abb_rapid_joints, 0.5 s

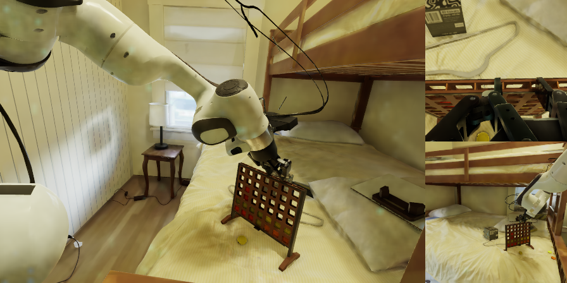R joints 61 38 -71 -124 84 164 130, 648 -167 357, 58 -25 -77, -35 -94 4, 43. Camera 30 -280 641, 83 47 -30, 51 -86 5
MoveAbsJ [60.5,37.7,-71.3,-124.2,83.5,163.5,129.7], vmax, fine, tool0;
g_MoveTo 43.5;

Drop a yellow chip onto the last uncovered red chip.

MoveAbsJ [73.4,36.8,-86.4,-127.8,71.4,158.7,140.0], vmax, fine, tool0;
g_MoveTo 88.2;
